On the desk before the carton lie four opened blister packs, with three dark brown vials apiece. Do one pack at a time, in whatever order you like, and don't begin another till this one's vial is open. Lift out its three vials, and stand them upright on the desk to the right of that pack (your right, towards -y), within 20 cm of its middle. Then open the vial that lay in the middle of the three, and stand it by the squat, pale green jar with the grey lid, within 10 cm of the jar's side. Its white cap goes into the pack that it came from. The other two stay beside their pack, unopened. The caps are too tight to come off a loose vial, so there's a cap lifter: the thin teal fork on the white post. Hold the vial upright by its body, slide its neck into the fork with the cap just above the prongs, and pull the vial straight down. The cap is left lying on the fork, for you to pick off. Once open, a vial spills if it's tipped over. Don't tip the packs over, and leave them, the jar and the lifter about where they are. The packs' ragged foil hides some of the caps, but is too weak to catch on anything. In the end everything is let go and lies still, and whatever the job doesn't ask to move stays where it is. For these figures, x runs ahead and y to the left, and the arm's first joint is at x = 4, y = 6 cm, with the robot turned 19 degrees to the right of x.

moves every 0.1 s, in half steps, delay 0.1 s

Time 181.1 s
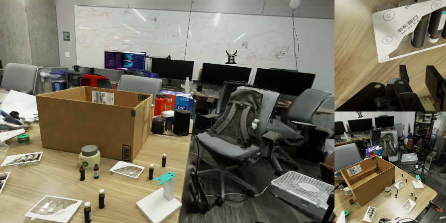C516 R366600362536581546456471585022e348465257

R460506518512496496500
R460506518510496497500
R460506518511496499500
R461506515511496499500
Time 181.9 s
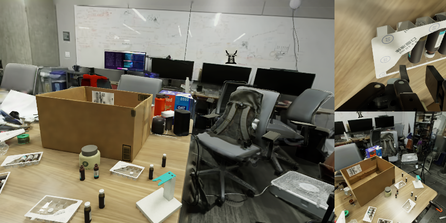C516 R362603361537579550454469583022e345472252

R475494517505498502500
R475494517505498502500
R479496515e494522483
R486496512e495518485
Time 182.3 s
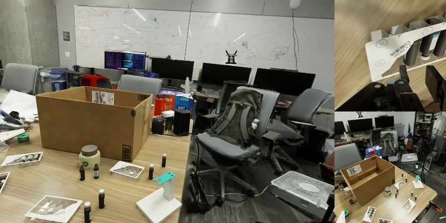C516 R360603362536578551455467583022e344473251

R493496508
R500498504
R504496503
R504496503
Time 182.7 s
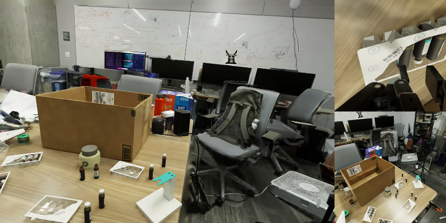C516 R359603363536577553453466582022e344475249

R503496501
hold
hold
hold
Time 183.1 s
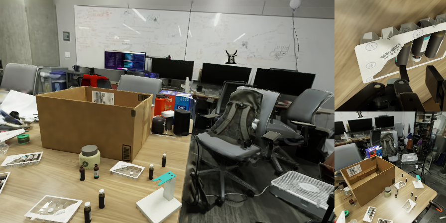C516 R359602364536577553453466581022e344476249

hold
hold
hold
hold
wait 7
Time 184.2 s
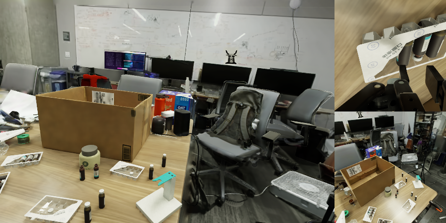C516 R359602363536577552453466582022e344475250

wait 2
R500518500
R500530500
R499534503
R497534508
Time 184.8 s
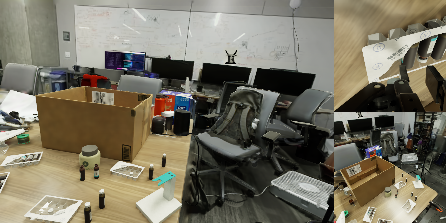C516 R360604362536578551454468583022e344475251

R496532513
R495526516506500499500
R496520518507500501500
R496514518509498500500
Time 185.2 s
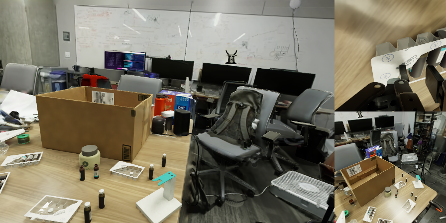C516 R360607362537579549454469583022e343476253

R496512515507498501500
R496510515507498501500
R496510515507498501500
R497510513506500499500
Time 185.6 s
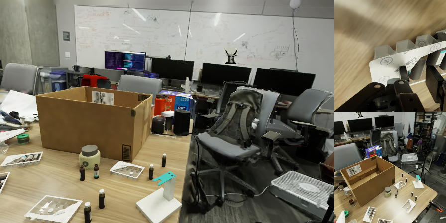C516 R360608362536579550454469583022e343477253

R498508510
R498504505
hold
hold
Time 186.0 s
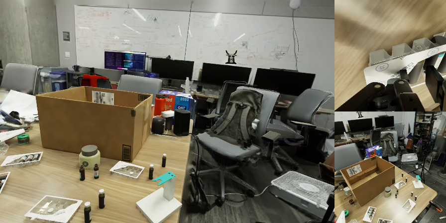C516 R360609364537577552453467582022e342480253

R501502497
R501504497
R501508497
R501512497
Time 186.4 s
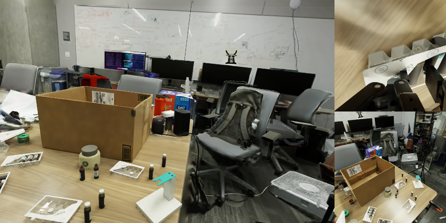C516 R360610364537577552454467582022e341481253

R502516499
R502518499
R501514502
R502508504
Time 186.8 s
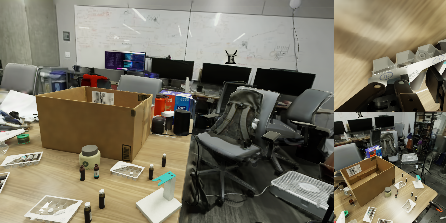C516 R360611364537577552453467582022e341482252

R501506502
R503506501
R502506499
R502506499
R502506499
R502506499
R501506497
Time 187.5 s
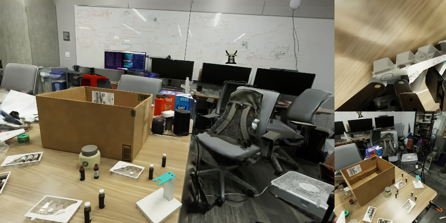C516 R360611364537577552454466582022e341483253

R501506497
R500506496
R500506496
R500506496498500501478
R500506496498500501478
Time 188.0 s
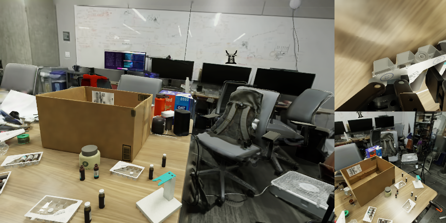C516 R360611364537577552454466582021e341483253

R500506496498500501480
R500506496498500501482
R502486486500500500482
R506466477498500501482
R506448477
R504432478
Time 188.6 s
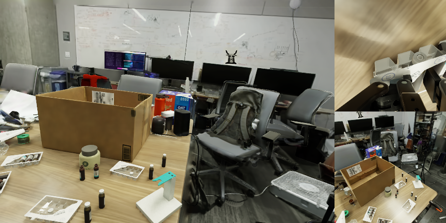C516 R360611364536577552454466582017e341482253

R506414490492496506490
R510406502484494513490
R519406515471490523490
R525410523462488532490
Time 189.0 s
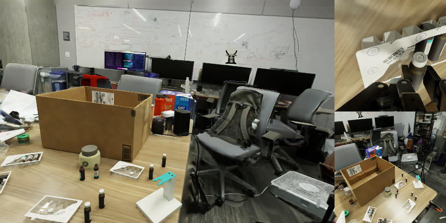C516 R360603366533578553454464581017e344474255

R530418525454486538490
R529420526451484545490
R522428513452482547490
R506436499466484539490
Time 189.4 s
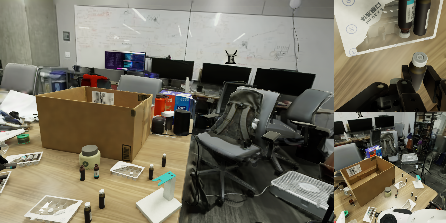C516 R366595374520590539456473586017e359454278

R503440492471484535490
R498454479479484524490
R503474470475484521490
R511478472477484516490
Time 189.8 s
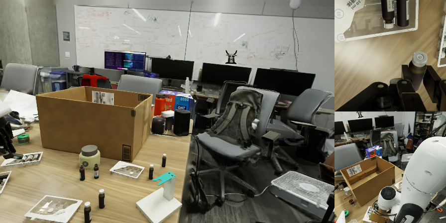C516 R368588378502596528458475587017e384440294

R523480475473484518490
R524478481477484516490
R530478485473484522490
R535480485468482530490
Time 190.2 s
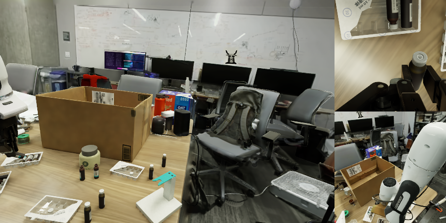C516 R371586378491598519457479588017e399437299

R539486480463480534490
R542490481461478538490
R539500476462478539490
R532508470462478539490
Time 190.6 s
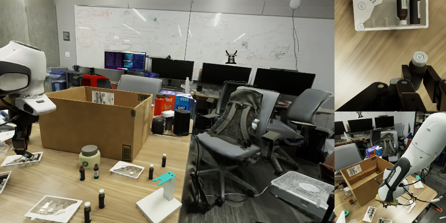C516 R379584378474597502455486588017e412436302

R527522464462478541490
R523532462461480542490
R521544456461480542490
R522550455461480542490
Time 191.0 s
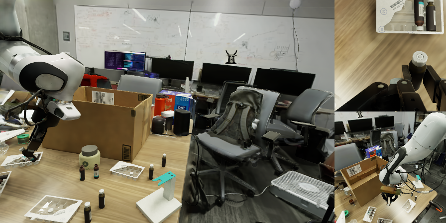C516 R386585375457589483450492586017e421439307

R523558448461482542490
R524562445459482543490
R521566440462482539490
R518564442464482536490
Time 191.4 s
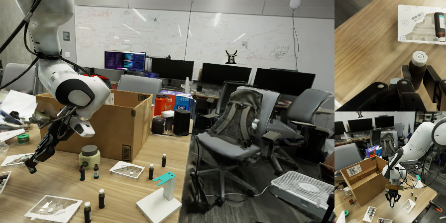C516 R390591370442574466447497584017e429448317

R514558444469482531490
R509552455479484520490
R505546466485486510490
R503532470490486503490
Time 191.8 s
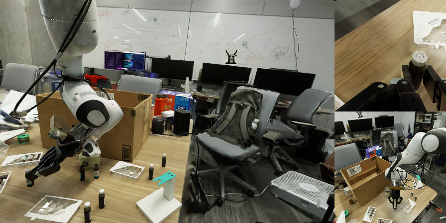C516 R392600366432560457445498583017e436460326

R503522470491486500490
R503518470491486500490
R504516467493488499490
R504516467493488499490
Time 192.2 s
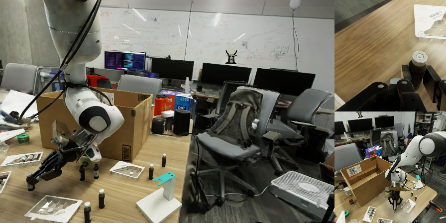C516 R392603367432558456444498583017e437464328

R503518465493488499490
R504520467493488499490
R504522467493488499490
R506522468492488497490
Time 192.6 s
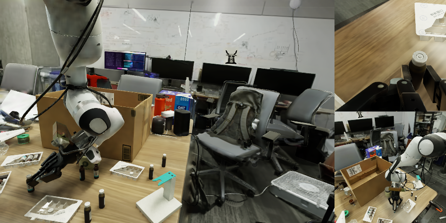C516 R392605366432558456444498583017e437465329

R506518468494488496490
R506514468494488496490
R506512468494488496490
R507512465494488496490
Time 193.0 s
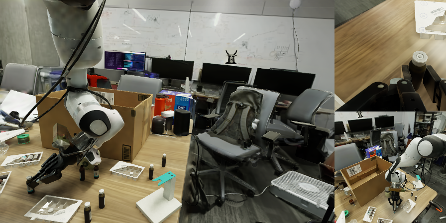C516 R392606367431557455444498583017e437466330

R507512465494488496490
R507512465494488496490
R506512468494490496490
R504512476496492497490
R505512479496494497490
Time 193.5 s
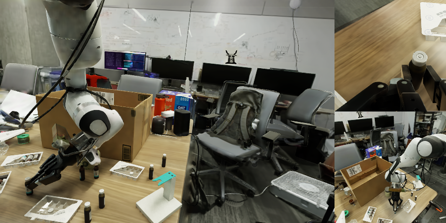C516 R392606365433557453442499582017e437467330

R506512481496494497490
R506510481496494497490
R505510484498494496490
R504510489
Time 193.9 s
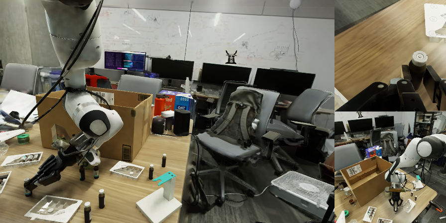C516 R392606364433557451441500581017e436467330

R504510494
R504510494
R504510494
R504510494
R502508499501500497515
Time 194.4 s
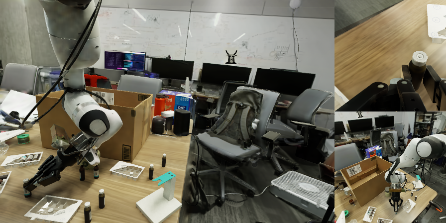C516 R392606363434557450440500580017e435467330

R502506504501500497515
R499502507501500497515
R496496515502500499509
R510476529
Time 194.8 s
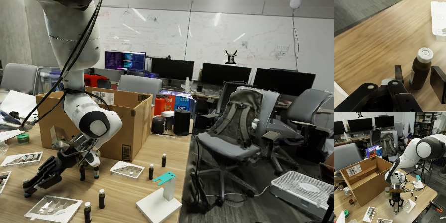C516 R393607362435557450439501579032e435467331

R526458538
R521430538506506499500
R511404535511510499500
R466380526521516496500
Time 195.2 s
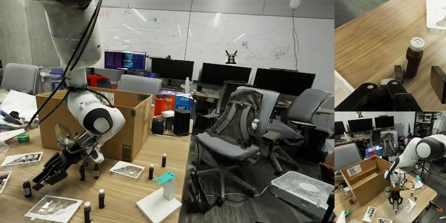C516 R396605367436559451439500579032e435466330

R425364515529522495500
R397388505535524494490
R388418491536522491490
R392446485533520490492
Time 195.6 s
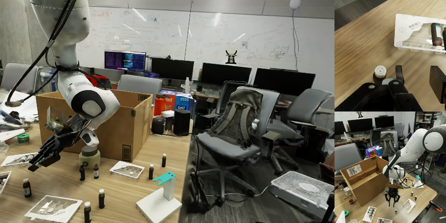C516 R387592372434565464445490583026e431454322

R428466482523516493500
R439490486521516494500
R441508494524518495500
R436520498527520496500e487488488
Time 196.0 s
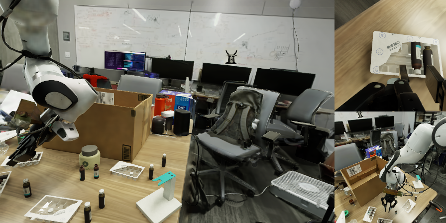C516 R373590371435572476449482584022e424446316

R446516496521516496500e494492492
R458520496516514496500
R474524502514514497500
R483528506513514500500
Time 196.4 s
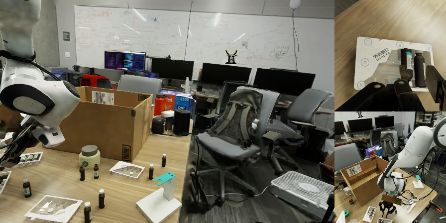C516 R365594370436576487453474584022e421447317

R485526505512512501500
R487522504509510500500
R487514506509510500500
R489508510507510501500
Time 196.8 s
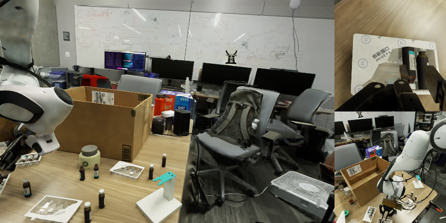C516 R363600370437577492454471584022e421449320

R488506513507510501500
R489504514507510501500
R489506514507510501500
R491500513505510502500
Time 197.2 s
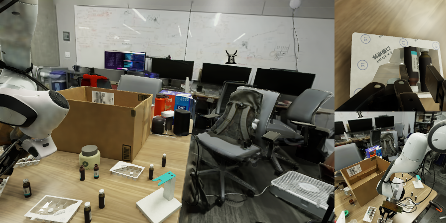C516 R361602370437578495455469584022e421451321

R493496513504510503500
R496492513504508503500
R498488514504508503500
R500488513504508503500
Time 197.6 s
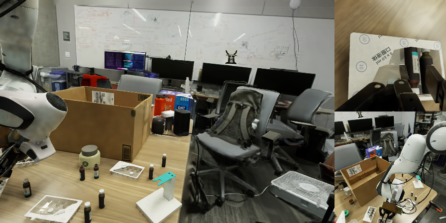C516 R361604370437578496455468584022e421452322

R499486512504508503500
R500488509501508502500
R500492504
R501494502
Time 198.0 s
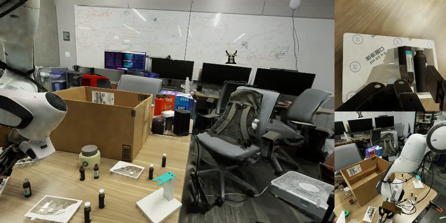C516 R360603371437577499458467585022e422452322

R502496499
R501498497
R501498497
R501498497
R501498497
R501498497
R501498497
R501498497
R501498497
R501498497
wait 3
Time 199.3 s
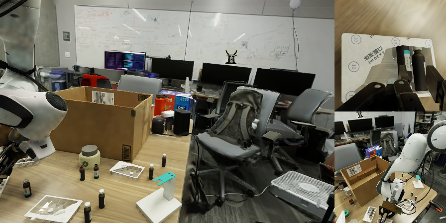C516 R360602371436577500459467585022e422452322

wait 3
R492516497500492500500
R487528496500484500500
R485532496500482500500
R483540497500486500500
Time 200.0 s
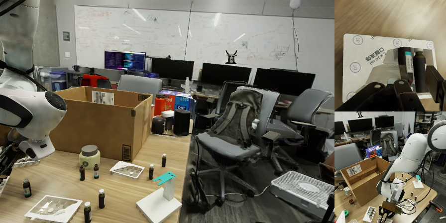C516 R360603371437578498457467584022e422452322

R485542501499492503500
R489538505499494503500
R495532507
R496526511
